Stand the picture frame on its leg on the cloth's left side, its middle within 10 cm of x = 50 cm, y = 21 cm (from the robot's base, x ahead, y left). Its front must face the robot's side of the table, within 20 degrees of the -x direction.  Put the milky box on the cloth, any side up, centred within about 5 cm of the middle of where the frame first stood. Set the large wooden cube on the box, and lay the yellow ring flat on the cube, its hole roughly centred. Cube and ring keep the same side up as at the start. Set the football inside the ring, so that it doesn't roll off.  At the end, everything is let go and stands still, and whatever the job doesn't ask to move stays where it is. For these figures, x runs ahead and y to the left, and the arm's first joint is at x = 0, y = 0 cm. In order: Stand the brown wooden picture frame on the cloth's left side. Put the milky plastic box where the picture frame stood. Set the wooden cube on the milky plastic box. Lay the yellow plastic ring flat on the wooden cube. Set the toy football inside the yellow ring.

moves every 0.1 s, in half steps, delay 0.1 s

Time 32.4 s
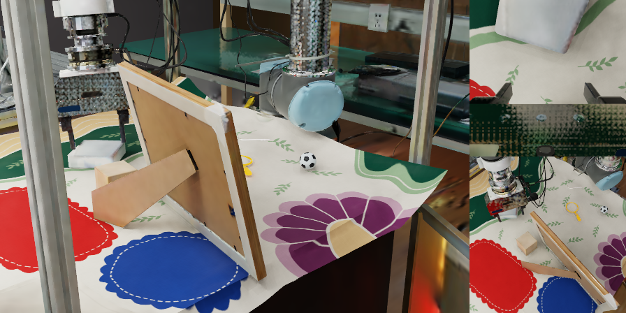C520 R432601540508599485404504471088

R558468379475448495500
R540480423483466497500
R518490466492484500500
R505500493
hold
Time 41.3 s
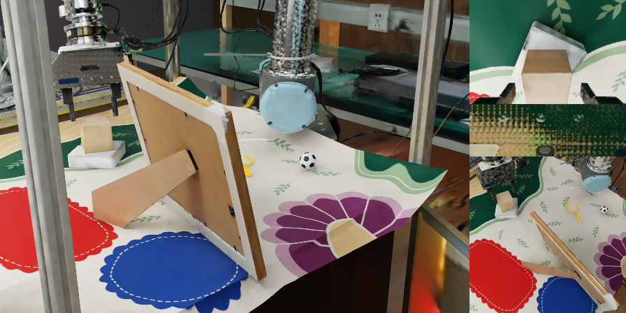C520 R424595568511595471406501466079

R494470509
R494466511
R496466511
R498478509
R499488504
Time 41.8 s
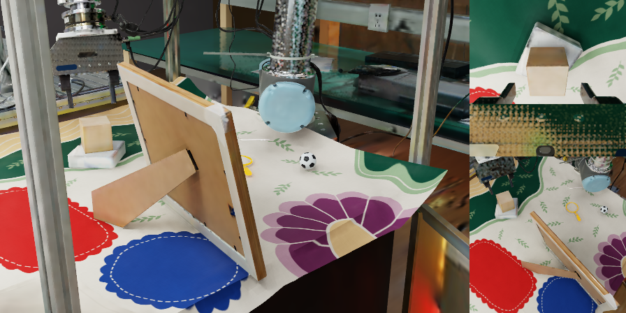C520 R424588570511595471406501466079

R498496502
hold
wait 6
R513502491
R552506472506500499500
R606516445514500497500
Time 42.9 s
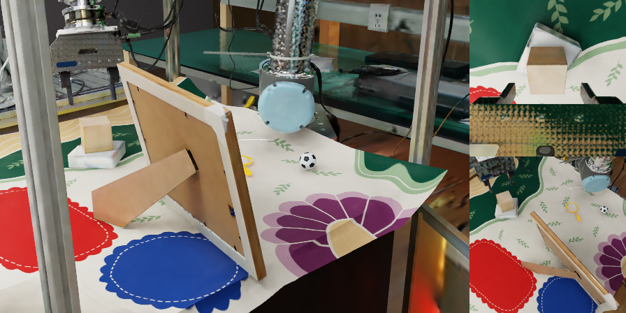C520 R425587570511595471406501466079

R655526429520500498500
R688536431522500500500
R708544448525500503500
R712554471526502507500
R701560496523502512500
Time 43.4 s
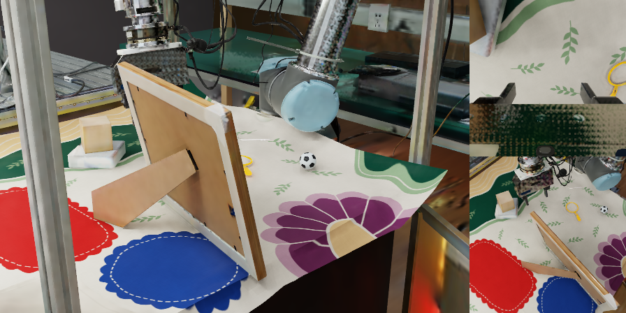C520 R463595557511599488406506467079

R676562515517502513500
R642558528513502514500
R603548529508502511500
R563532520505502507500
R526516509
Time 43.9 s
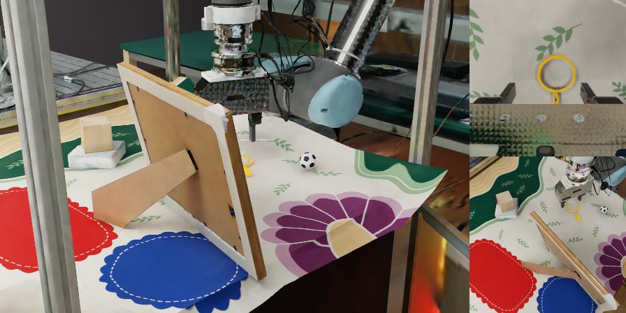C520 R497607561501600499405501469079

R506506501
hold
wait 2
R500514500
R500526500
R500532500
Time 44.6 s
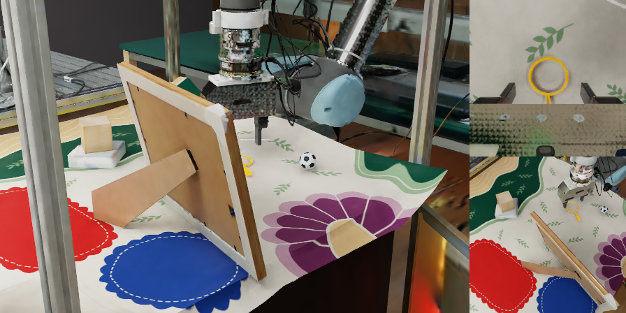C520 R499609561500600500405500469079

R500522500
R502516500
R502514500
R502514500
R500512502
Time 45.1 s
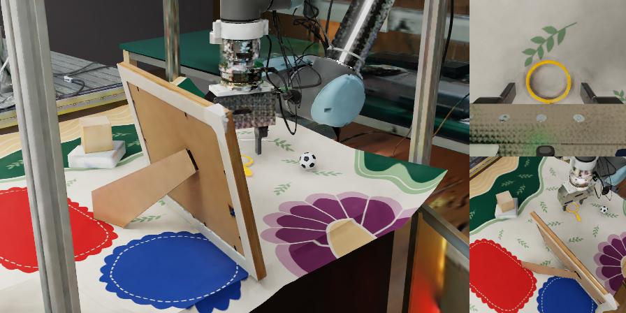C520 R499614561500600500405500469079

R500508502
R500506500
hold
hold
R502500502500500500460
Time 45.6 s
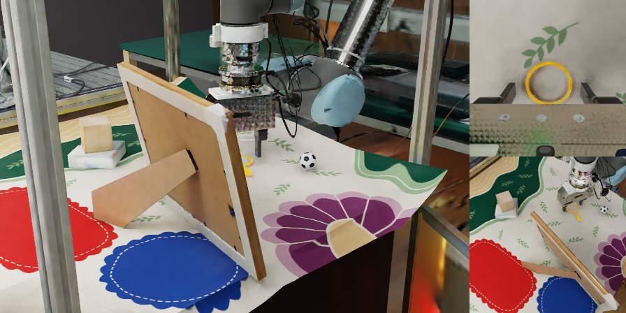C520 R499615561500600500405500469079

R502500502500500500460
R500500500500500500460
R500502500500500500460
R500500500500500500460
R500500500500500500460
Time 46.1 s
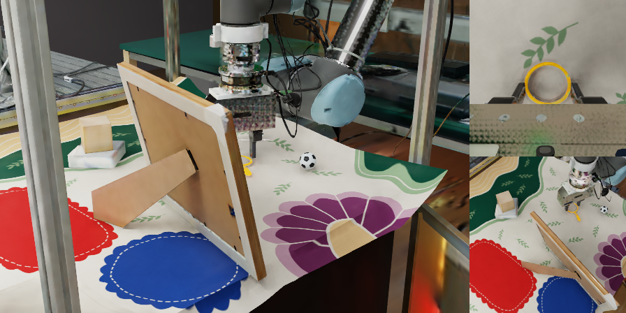C520 R499615561500600500405500469055

R500492500
R500484500
R500474500
R500468500
R500464500
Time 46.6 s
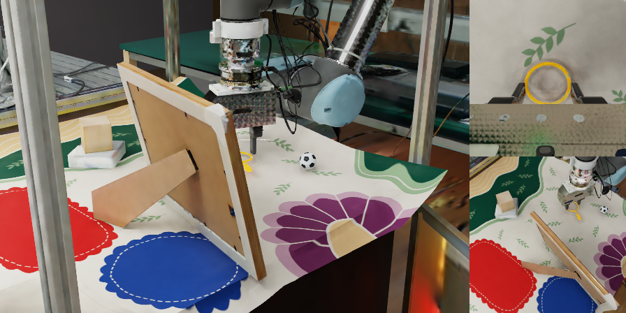C520 R499612561500600500405500469055

R500464498
R498468498
R498480498
R498490500
hold
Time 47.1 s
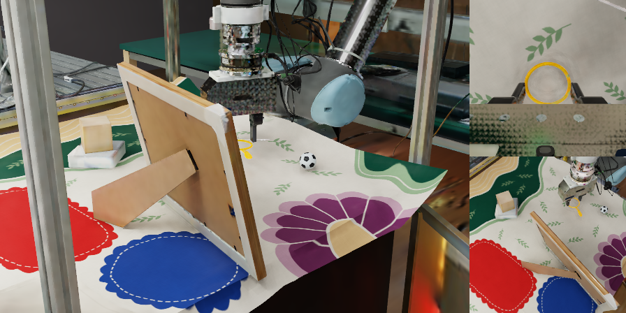C520 R499606561500600500405500469055

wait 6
R483492495500506500490
R436470486500522500490
R367446477500546500490
R302432477500566500490
R256434494500576500490
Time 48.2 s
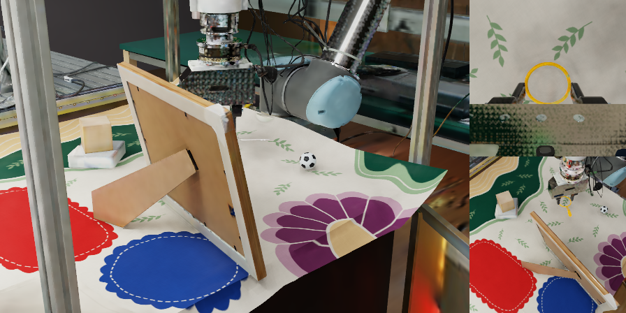C520 R484599559500600500401500487055

R237446518500578500490
R244464543500574500490
R289484555500560500490
R360496545500540500490
R439500524500518500490
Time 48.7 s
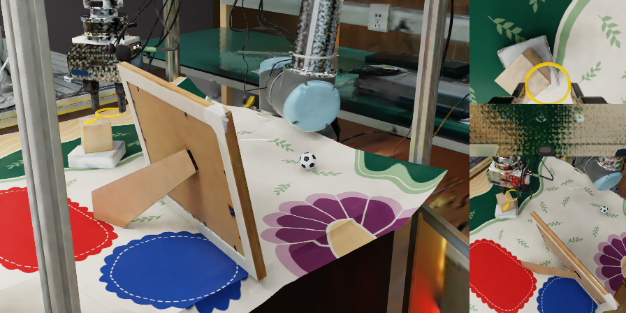C520 R430590565500600500409500541055

R485502505
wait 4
R500504500
R500506500
R502510500
R502508500
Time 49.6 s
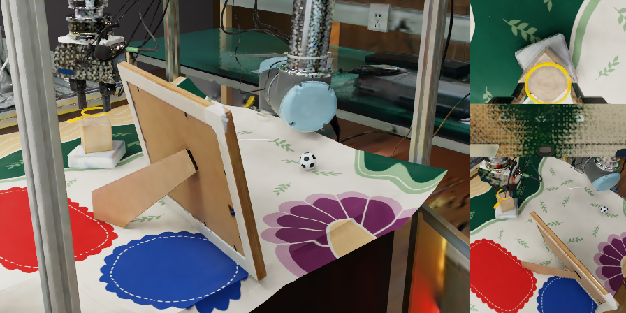C520 R425590567500600500411500546055

R502508500
R500506500
R500508500
R500508500
R500508500
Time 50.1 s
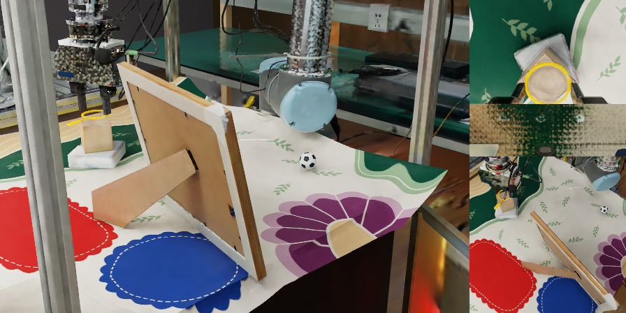C520 R425592567500600500411500546055

R500506500
R502506500
R502506500
R502508500
R500506498
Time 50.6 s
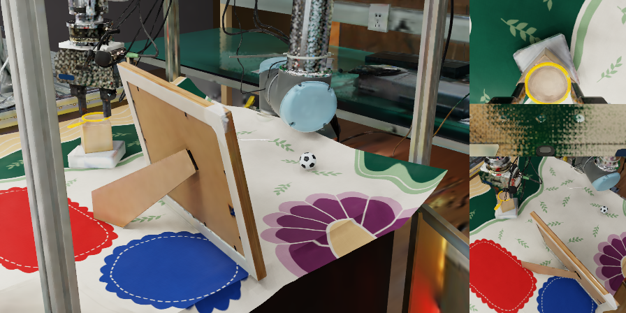C520 R425593567500600500411500546055

R500506498
R500504500
hold
hold
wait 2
R502500500500500500523
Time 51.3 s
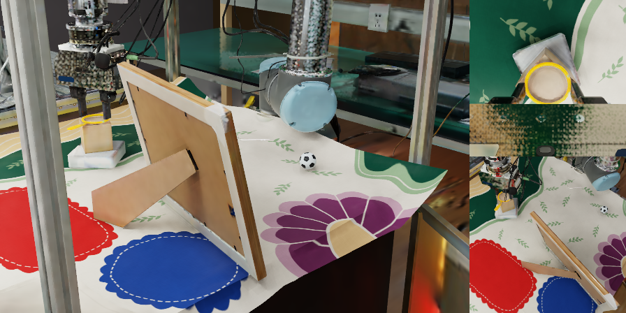C520 R425594567500600500411500546055

R502500500500500500523
R500500500500500500518
hold
hold
hold
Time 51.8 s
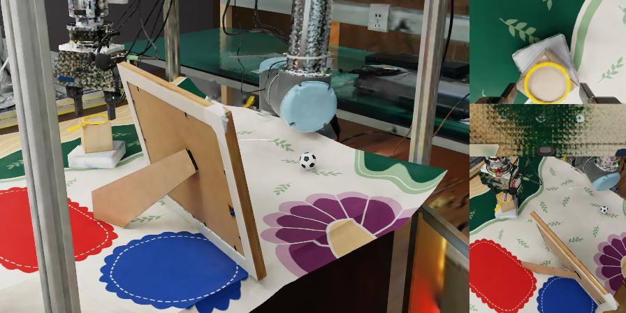C520 R425594567500600500411500546076

hold
R500492500
R500484500
R500474500500500500483
R500468500500500500483
R500478500500500500491
R502490500
hold
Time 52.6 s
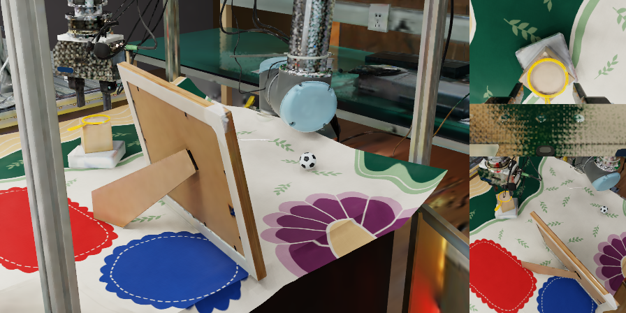C520 R425589567500600500411500546060

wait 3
R511500492500494500500
R537500468500482500500
R578502438500462500500
R622504413500444500500
R661508404500426500500
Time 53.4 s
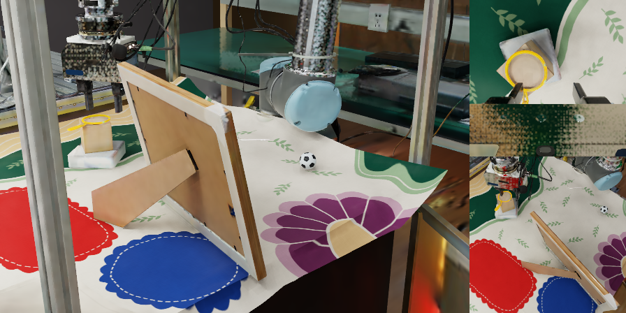C520 R434589559500600500405500532060

R693512404502414500500
R718516417502404500500
R731522439500400500500
R734526469500396500500
R731532494500396500500
